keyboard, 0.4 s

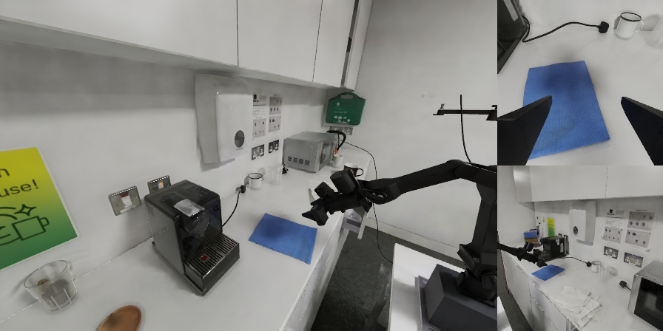R 244 414 585, -62 59 52, 63 -3 78, 86. Camera 546, 0 36 93, 100 0 0

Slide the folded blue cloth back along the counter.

> a37 f74 s31 i1 j2
